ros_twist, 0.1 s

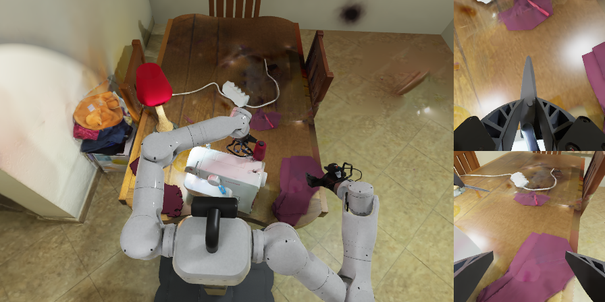R 357 -413 267, 73 31 -61, 38 -92 -2, 89. L 525 -95 229, 32 -14 -94, -40 -92 0, 24. Camera -182 -26 1272, 53 0 -85, 5 -100 3

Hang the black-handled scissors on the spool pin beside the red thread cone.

right_twist: {linear: {x: 0.000, y: 0.000, z: 0.000}, angular: {x: 0.00, y: 0.00, z: 0.00}}
right_gripper: {position: 0.089}
left_twist: {linear: {x: 0.003, y: 0.000, z: -0.012}, angular: {x: 0.00, y: 0.00, z: 0.00}}
left_gripper: {position: 0.000}
